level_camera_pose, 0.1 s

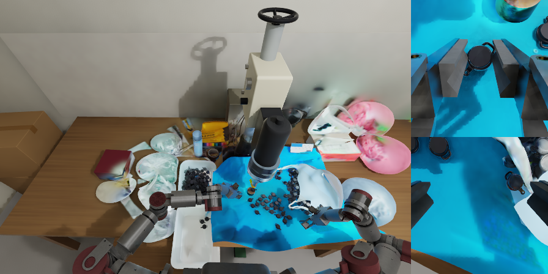R 534 1063 357, -2 95 30, 79 -17 59, 82. L 189 1101 522, 46 82 34, 59 0 -81, 23. Camera 1222, -1 75 66, 100 1 0
R633766339498595530579483559082 L547775380546582534559500419023

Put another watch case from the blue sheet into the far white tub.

L536771387544583534561500421011
